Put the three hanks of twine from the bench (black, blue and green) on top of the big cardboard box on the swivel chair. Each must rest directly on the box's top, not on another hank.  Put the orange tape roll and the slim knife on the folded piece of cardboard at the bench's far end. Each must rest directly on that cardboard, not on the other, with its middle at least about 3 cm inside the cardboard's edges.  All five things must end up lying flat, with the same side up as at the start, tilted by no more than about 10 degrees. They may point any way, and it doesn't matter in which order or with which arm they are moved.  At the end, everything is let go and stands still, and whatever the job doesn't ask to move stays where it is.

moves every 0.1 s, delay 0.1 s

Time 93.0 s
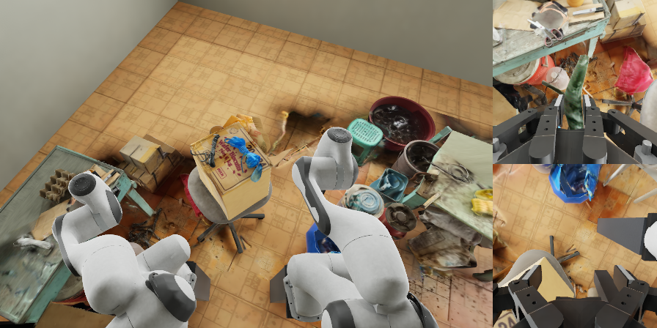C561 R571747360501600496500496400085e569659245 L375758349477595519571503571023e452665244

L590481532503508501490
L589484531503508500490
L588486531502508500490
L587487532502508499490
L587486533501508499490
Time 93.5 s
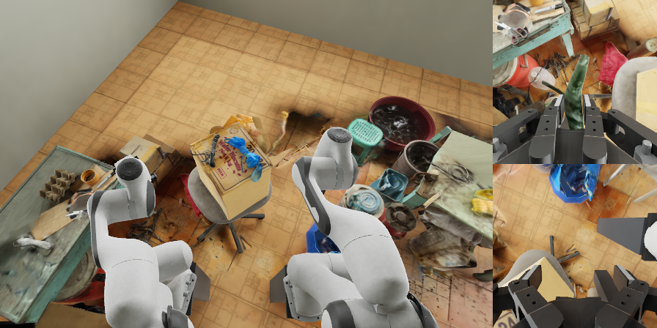C561 R571747360501600496500496400085e569659245 L408754362478595523578503563023e449671234

L588488535500508499490
L589493537499508498490
L590498540497508498490
L592501542497508497490
L593503545497508497490
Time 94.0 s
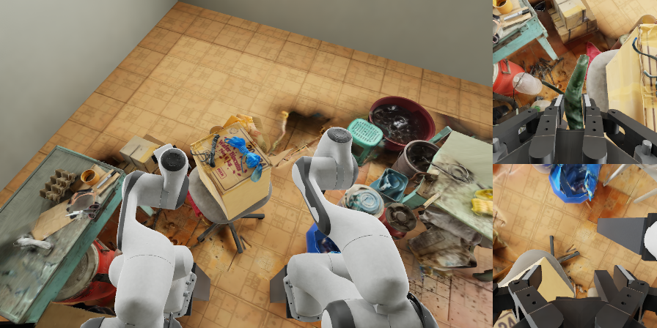C561 R571747360501600496500496400085e569659245 L439749373478593529584503554023e445667239

L595504546497508496490
L596505546496507496490
L595505546496507495490
L585511544497507496490
L575516542498506497490
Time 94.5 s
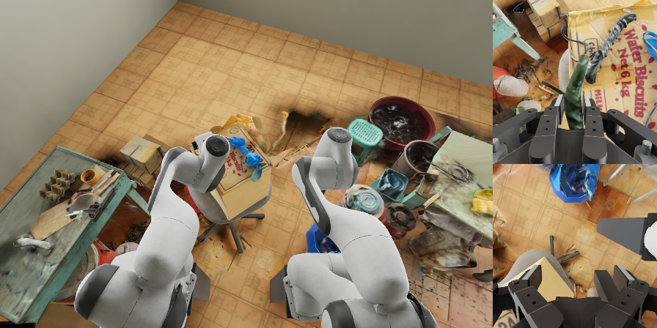C561 R571747360501600496500496400085e569659245 L473750386482594529589503545023e447657259

L556524534498505498490
L543529527498504498490
L528528520498503498490
L519525514
L512519511
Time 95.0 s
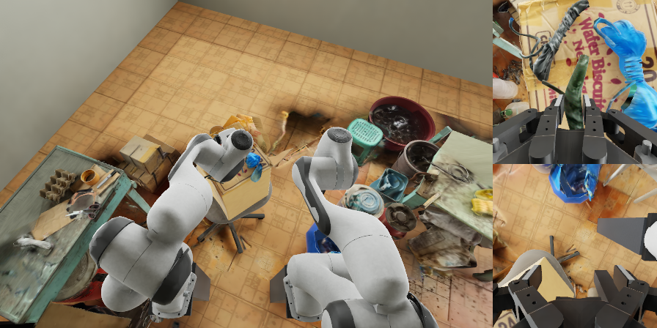C561 R571747360501600496500496400085e569659245 L487759394484595528591503541023e448654278

L509514508
L508509507
L508507506
L507506506
L507506506
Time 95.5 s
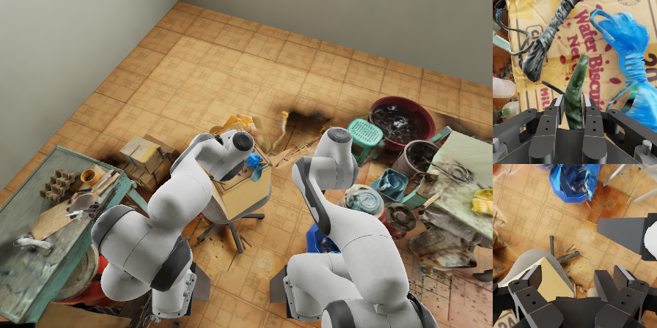C561 R571747360501600496500496400085e569659245 L488763395484595528591503541023e447653283

L506505505
L506505505
L506504505
L506503505
L506503505
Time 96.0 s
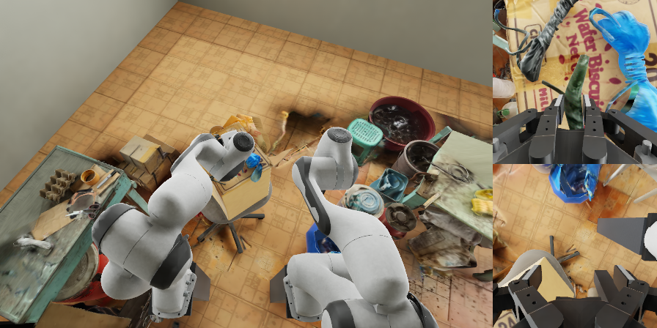C561 R571747360501600496500496400085e569659245 L488764395484595528591503541023e447653284

L506502505
L505502504
L504501503
L502500502
L501500501
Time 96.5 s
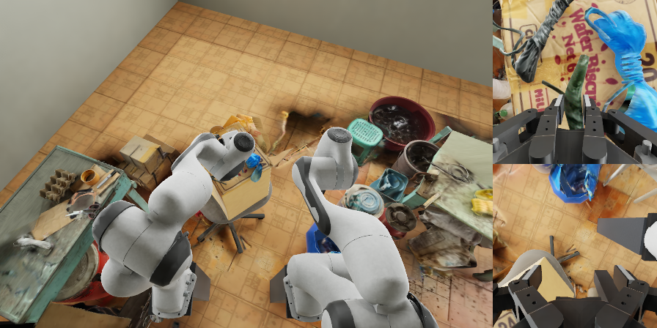C561 R571747360501600496500496400085e569659245 L489765396485595528591502541023e447653286

hold
hold
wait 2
L499505500
L499510500
L500514499
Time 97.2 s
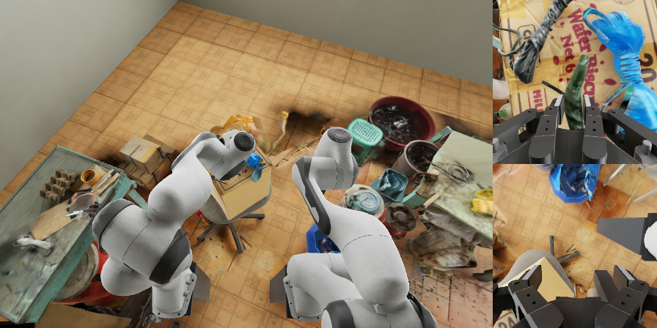C561 R571747360501600496500496400085e569659245 L490765396485595529591502541023e447653287

L500516499
L499516498
L498514498
L498512498
L498510497
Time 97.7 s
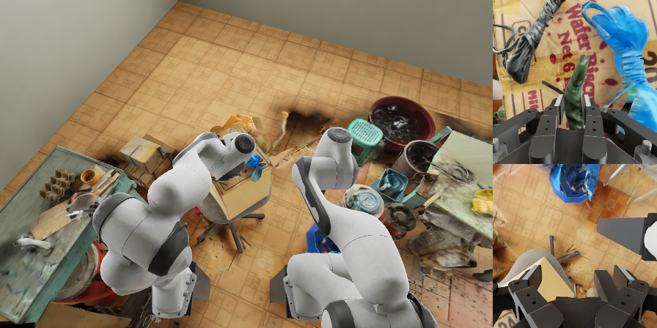C561 R571747360501600496500496400085e569659245 L490769397485595528591502541023e446653291

L498509497
L498508497
L497507497500500500527
L497506497500500500527
L497505497500500500527
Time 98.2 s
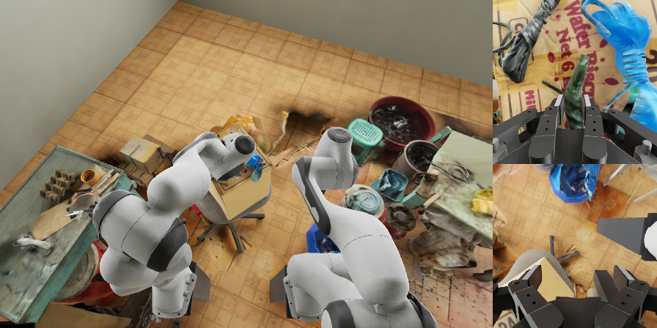C561 R571747360501600496500496400085e569659245 L490770397485595528591502541032e445653292

L497504497500500500519
L497504497500500500506
L497504497
L497503498
L498501499
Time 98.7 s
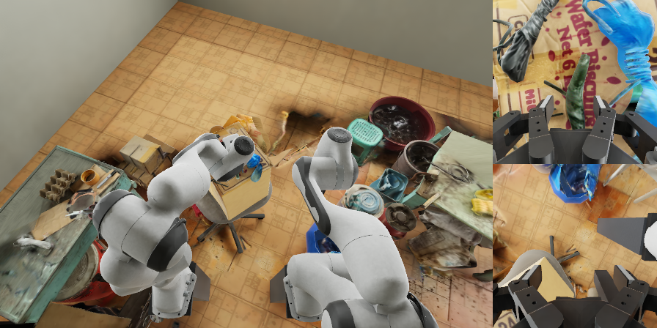C561 R571747360501600496500496400085e569659245 L490772396486595528591502541050e445653292

hold
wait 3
L501490498
L502481495
L505463490
L507446485
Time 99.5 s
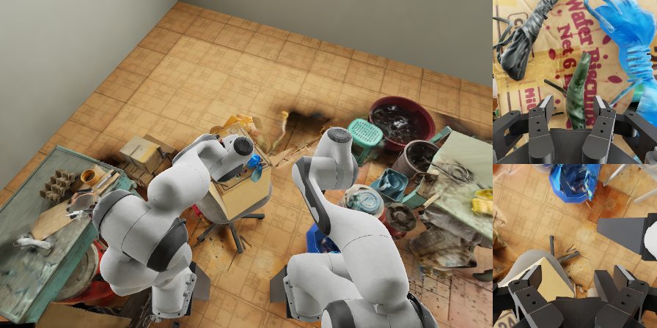C561 R571747360501600496500496400085e569659245 L491771396487595527591500541050e445653289

L507426486497501500500
L508412488494501498500
L508414494489501495500
L509424501485501493500
L509446503485502492500
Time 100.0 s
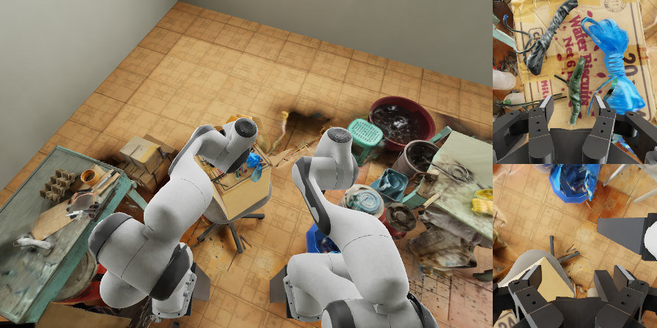C561 R571747360501600496500496400085e569659245 L492744394488597520590503543050e447653279

L511464504486502491500
L512483501488503492500
L513495498490503493500
L513500496492503494500
L512500495494503495500
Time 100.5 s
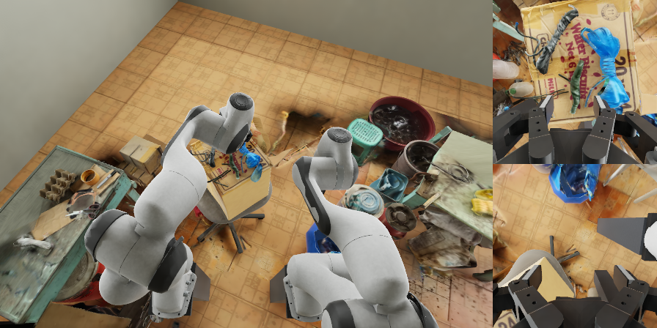C561 R571747360501600496500496400085e569659245 L492736396491599513590503543050e445653281

L511498494495503495500
L511496494495503495500
L508496495496503496500
L505497498497502498500
L503499499
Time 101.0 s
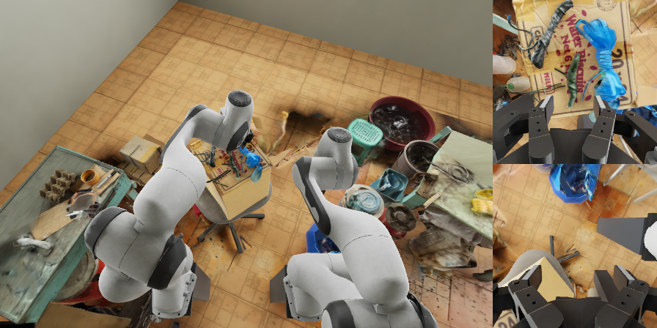C561 R571747360501600496500496400085e569659245 L494735395495599509591501541050e445653283

L502501499
L502502499
L501502499
hold
hold
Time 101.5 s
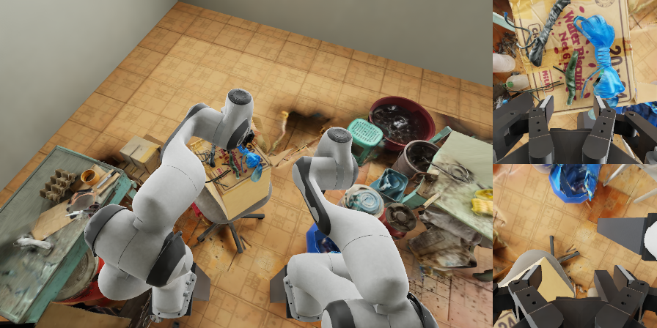C561 R571747360501600496500496400085e569659245 L495735395496600507592501540050e444653284

hold
hold
hold
hold
hold
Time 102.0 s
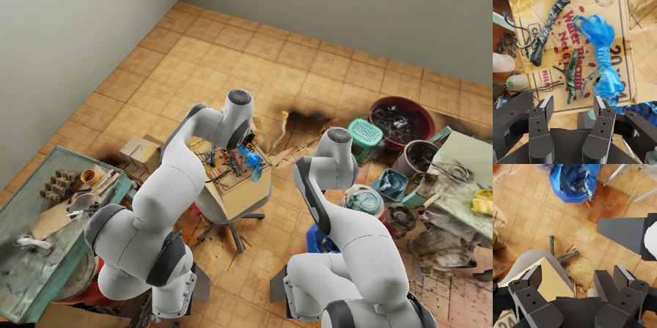C561 R571747360501600496500496400085e569659245 L495735395496600507592501540050e444653284

hold
hold
hold
hold
hold
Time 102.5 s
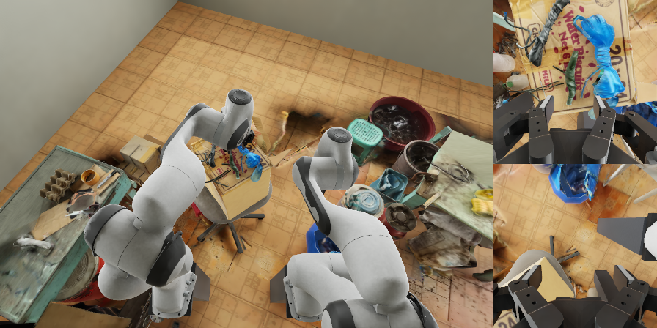C561 R571747360501600496500496400085e569659245 L495735395496600507592501540050e444653284

hold
hold
hold
hold
hold
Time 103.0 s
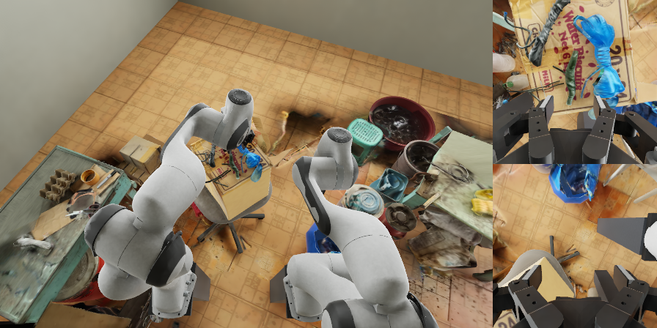C561 R571747360501600496500496400085e569659245 L495735395496600507592501540050e444653284

done
